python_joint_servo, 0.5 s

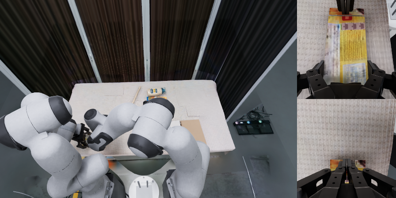R joints 64 24 -5 -126 2 148 104, 280 221 42, 0 -3 -100, -100 1 0, 1. L joints 26 9 2 -159 -47 143 118, 281 330 16, -1 -50 -86, -100 2 0, 68. Camera -159 -43 1137, 56 -3 -83, -5 -100 0
right.servo_j([1.121, 0.421, -0.080, -2.198, 0.035, 2.590, 1.812])
right.gripper.move(0.001)
left.servo_j([0.445, 0.152, 0.038, -2.783, -0.824, 2.487, 2.058])
left.gripper.move(0.068)

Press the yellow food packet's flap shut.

right.servo_j([1.094, 0.450, -0.061, -2.232, 0.055, 2.677, 1.771])
right.gripper.move(0.000)
left.servo_j([0.444, 0.152, 0.038, -2.783, -0.824, 2.488, 2.057])
left.gripper.move(0.029)
